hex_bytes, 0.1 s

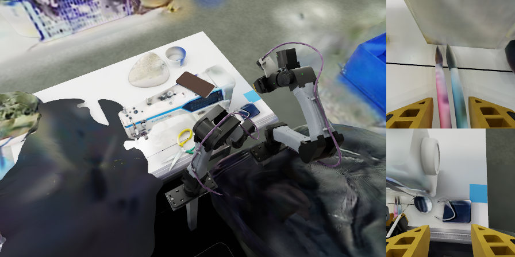R 281 836 731, -35 77 54, 83 0 55, 36. L 107 1088 639, -43 66 62, 82 0 57, 30. Camera 1100, 0 85 52, 100 0 0

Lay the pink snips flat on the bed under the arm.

8008008008008008009C57FE8047FD800800800ADF
